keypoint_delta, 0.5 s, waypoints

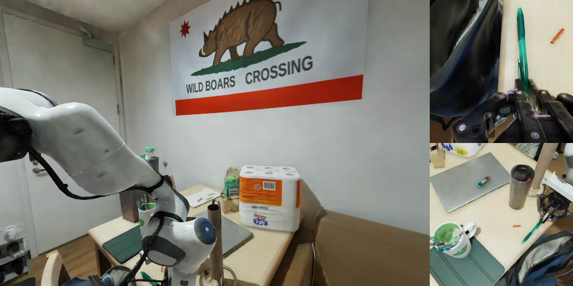R -183 552 520, -46 83 33, 59 0 81, 13. Camera 575, 0 11 99, 100 2 0

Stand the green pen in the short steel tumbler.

R476256562623541424607541404
